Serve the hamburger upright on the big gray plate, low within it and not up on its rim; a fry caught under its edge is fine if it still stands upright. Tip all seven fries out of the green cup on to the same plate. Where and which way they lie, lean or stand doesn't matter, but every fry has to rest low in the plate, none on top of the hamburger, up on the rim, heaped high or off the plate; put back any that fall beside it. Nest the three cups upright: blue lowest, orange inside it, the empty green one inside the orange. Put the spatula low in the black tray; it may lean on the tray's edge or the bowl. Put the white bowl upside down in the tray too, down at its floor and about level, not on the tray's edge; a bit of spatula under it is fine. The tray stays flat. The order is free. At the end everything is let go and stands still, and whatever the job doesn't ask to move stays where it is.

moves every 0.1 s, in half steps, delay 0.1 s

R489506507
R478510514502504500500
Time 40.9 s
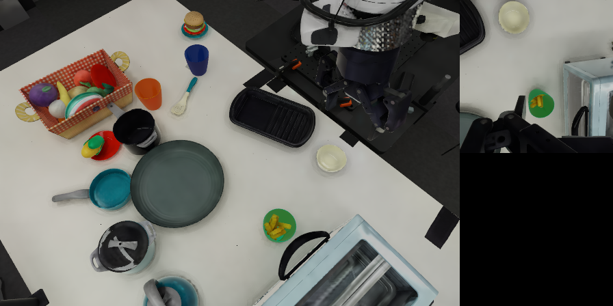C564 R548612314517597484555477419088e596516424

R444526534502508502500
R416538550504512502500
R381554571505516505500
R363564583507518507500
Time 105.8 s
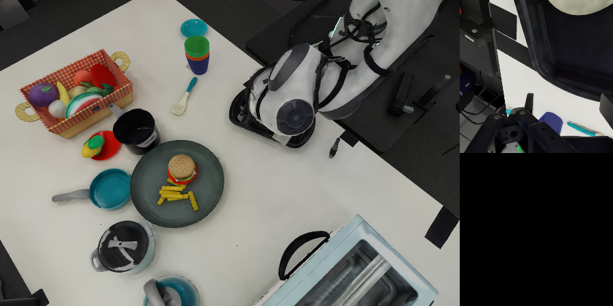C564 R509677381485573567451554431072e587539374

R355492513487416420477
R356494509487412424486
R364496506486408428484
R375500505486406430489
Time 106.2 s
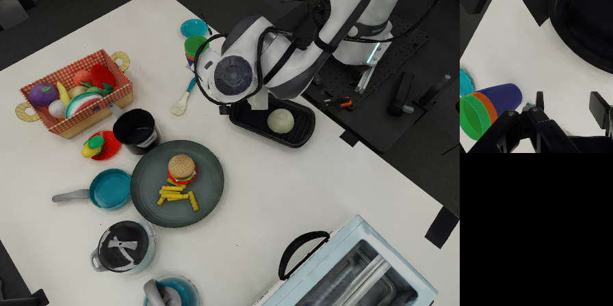C564 R488676385493583556509556418050e570536382

R387502501484406432493
R396506498480408431500
R408508495479412435500
R416510498483416438500
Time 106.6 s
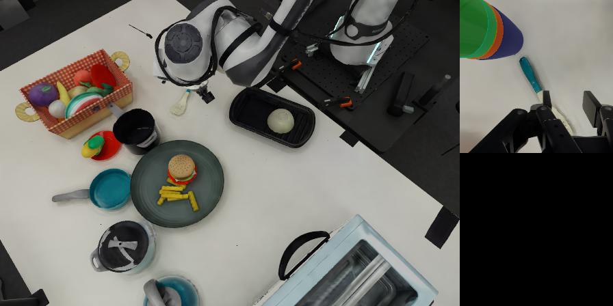C564 R470674387500591542569531434040e557538390

R430516498486428446500
R442522495489440454500
R459528493494458465500
R471530493497470473500
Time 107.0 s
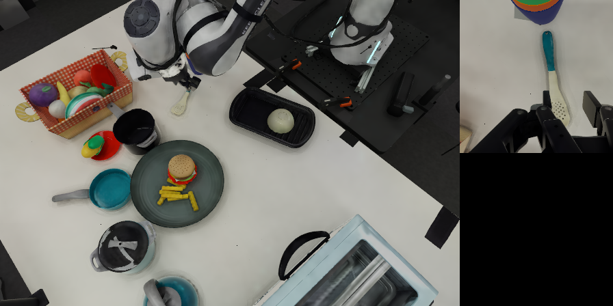C564 R462672388506593536590511458040e549540394

R483530492500484482500
R491528493501492488500
R495524495503496492500
R496522498503500492500
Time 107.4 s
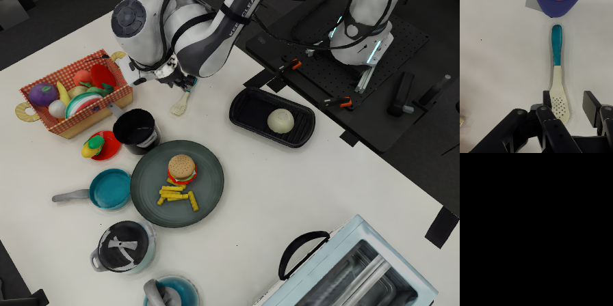C564 R459673387508593535594504467040e546542395

R498522500503500492500
R498522502503502494500
R496520502
R496516502
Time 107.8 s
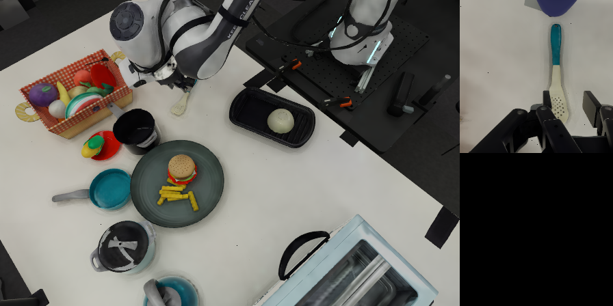C564 R459674387510593536594502467040e545543394

R496508500
hold
R500496498
R502494498
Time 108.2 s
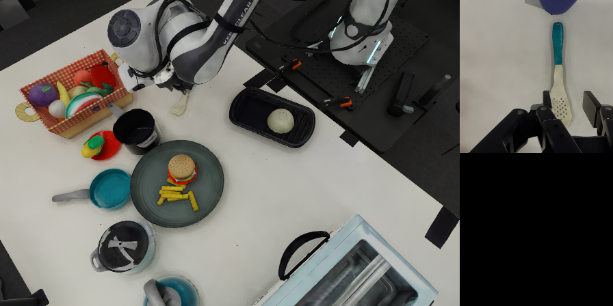C564 R458677387511592536594502467040e544546393

R504496500
R504496500
R504496500
R504496500
R504496500
R504496500
R504496500
R503512506
R503526512
R503558525500502498500
R502586534
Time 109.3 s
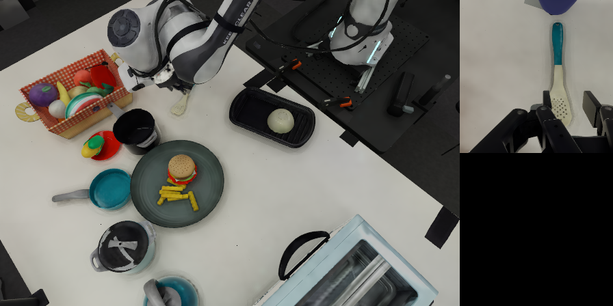C564 R459677388512592536594501466040e543547393

R500596534
R498594532
R501576522
R502556514
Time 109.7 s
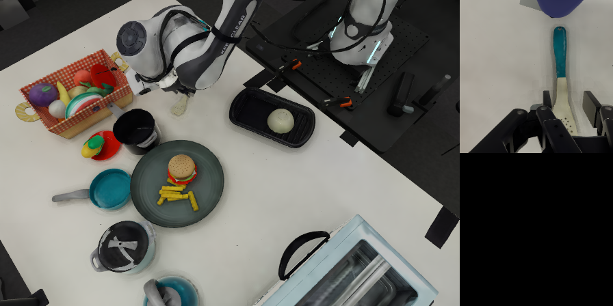C564 R460688393514592537594500465040e540550393

R499536506
R498522502
R494514499
R494514499
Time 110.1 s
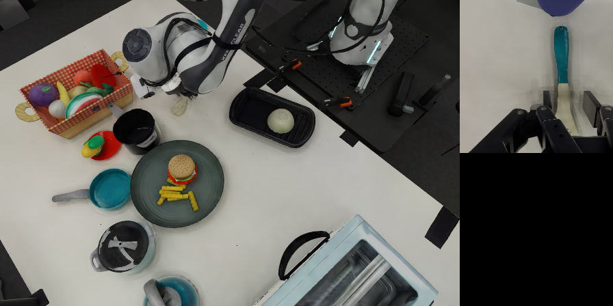C564 R461692394514592537594500465040e539552392

R494514501
R494514501
R496512502
R498510502
R500508500
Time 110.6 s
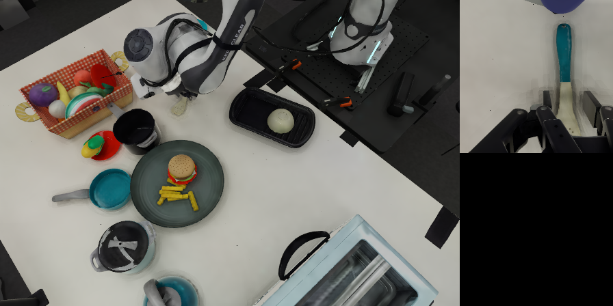C564 R461693394512592536594501466040e538552392

R500504500
hold
hold
hold
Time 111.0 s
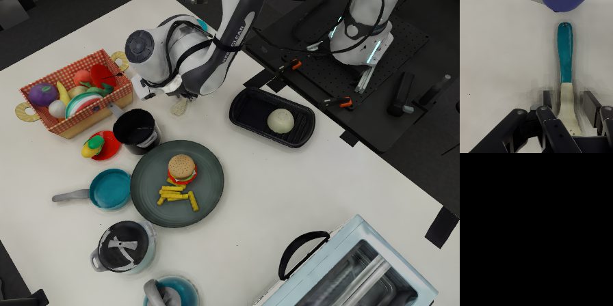C564 R461694394512592536594501466040e538553392

hold
R500498500500500500461
R500498500500500500461
R500498500500500500463
R500498500500500500473
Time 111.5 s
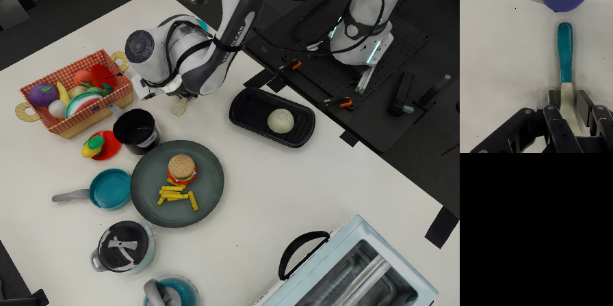C564 R461694394512592536594501466023e538553392

R500498500500500500482
R500498500500500500486
R498484498500500500486
R497470494500500500486
R512440483500512500490
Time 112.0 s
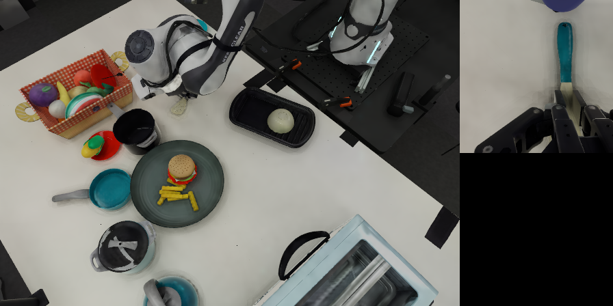C564 R460694394512592536594501466015e538552392

R529414473500524500490
R580414457502558500490
R625426444502586500490
R664440439504608498490
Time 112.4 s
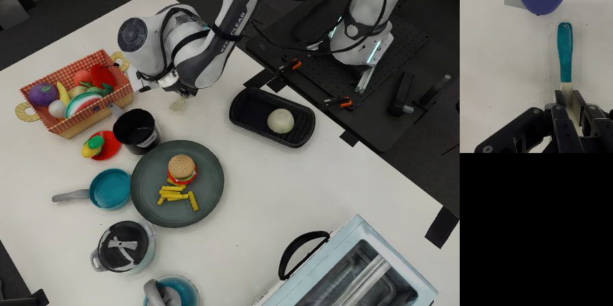C564 R464685389517593532588500452015e542548393

R682450441506620499490
R681454447506622499490
R677454452506622499490
R660460460506616497490
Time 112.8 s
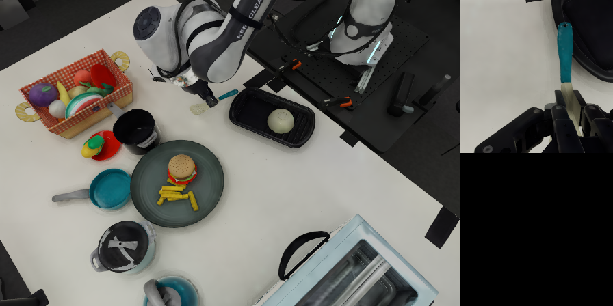C564 R487680377533593516547499412015e550539395

R641468464506610499490
R625484468506606501490
R614496471506606501490
R600506475506598501490
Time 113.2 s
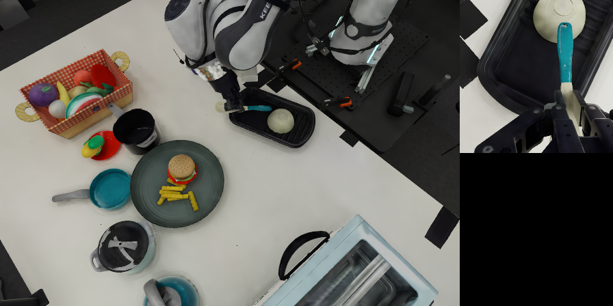C564 R507678370538592496493499400015e559531400

R589510480506590501490
R560526485506564501490
R538540488504540498490
R517546490504522498490
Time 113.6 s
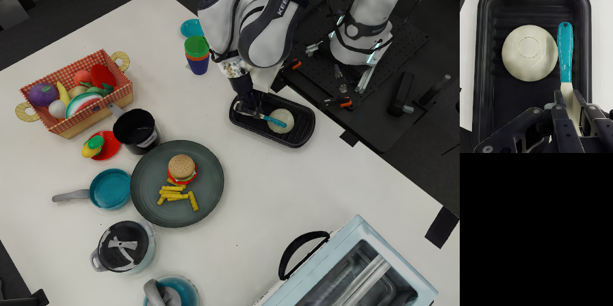C564 R518681366534592482455499411015e564528401

R505550493504512498490
R500548496506506499490e471526472
R496544496e471526476
R493530495
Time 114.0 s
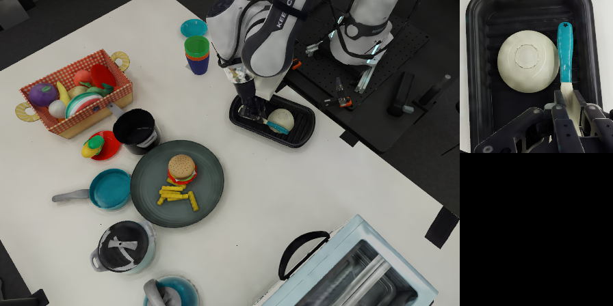C564 R520687366533593481449501414015e562529399

R489518495
R492510497500502500514
R498508500500502500511
R500506498500502500511
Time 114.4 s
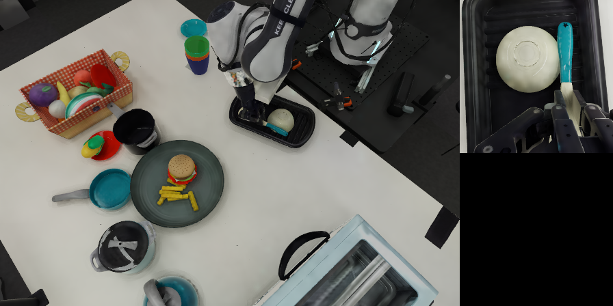C564 R520689366533593482449501414018e560531398

R502506498
R502506500
R502506500
R502506500
R502506500
R500504502
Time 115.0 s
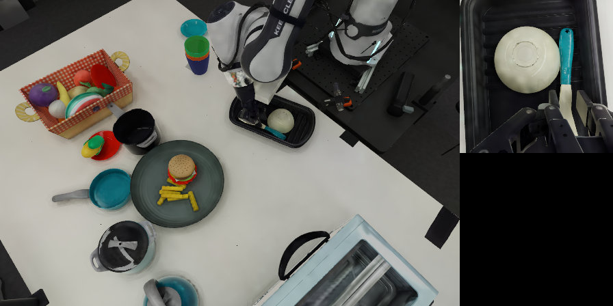C564 R520690366533593482448501414026e560531398

R500504500
hold
hold
hold
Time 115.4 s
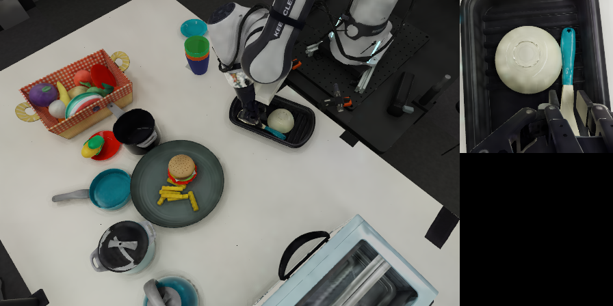C564 R520690366533593482448502414026e560531398

hold
R498482500
R496464500
R496420500
R498376502
R504354502500502498523
R516348504500502498523
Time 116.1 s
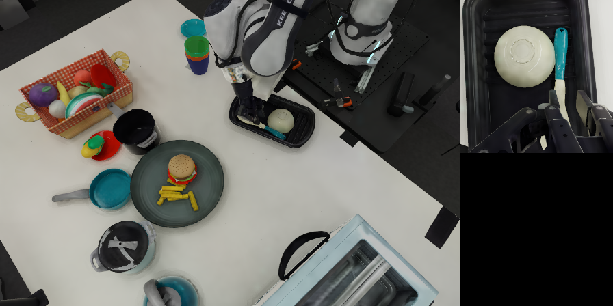C564 R517683366532593482449501414027e563528402

R525376507500502496540
R531408512502502496540
R531446514504502496540
R528474515506502497534
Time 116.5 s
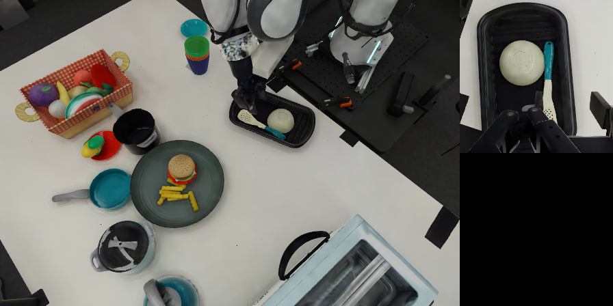C564 R516666364531593479449498414058e572521412

R526488515507500495526
R523492513509500495517
R519492512508500497509
R517490510506500497500
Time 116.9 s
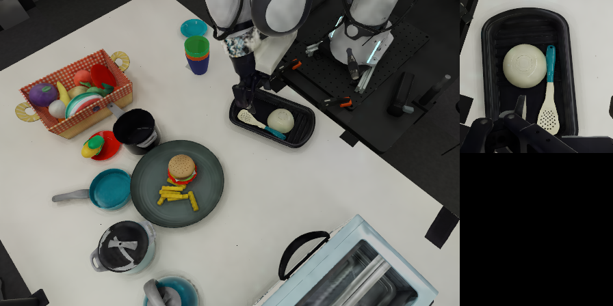C564 R518665365532593479449498414088e573520415

R515490508
R509490505
R505492505
R502494502
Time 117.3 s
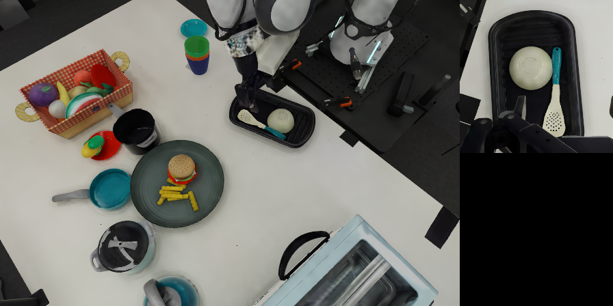C564 R520664366533593482449501414089e574520415

hold
hold
hold
hold
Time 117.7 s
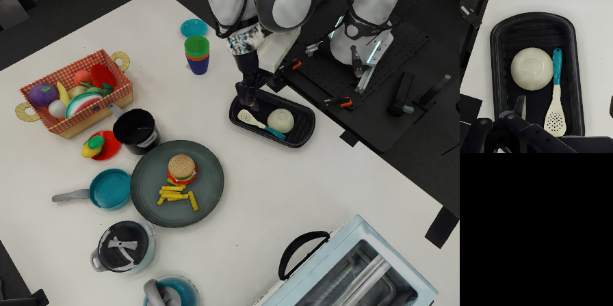C564 R520663366533593481448501414089e575519416

hold
hold
hold
hold
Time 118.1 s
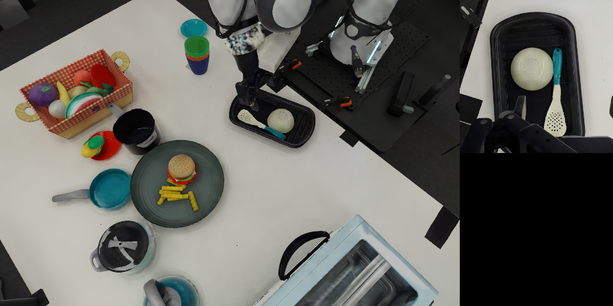C564 R520663366533593481448501414089e575519416

hold
hold
hold
hold
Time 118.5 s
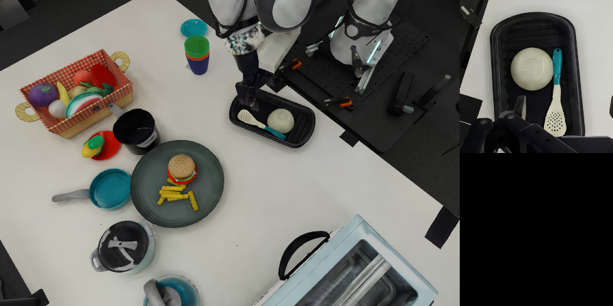C564 R520663366533593481448501414089e575519416

hold
hold
hold
hold
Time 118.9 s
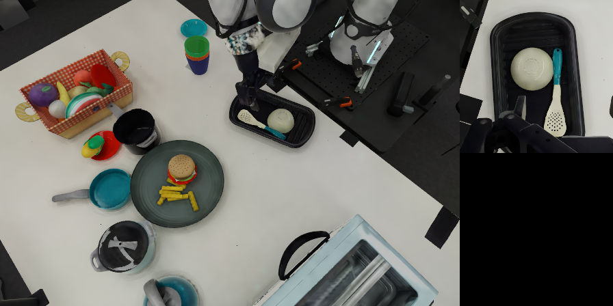C564 R520663366533593481448501414089e575519416

done
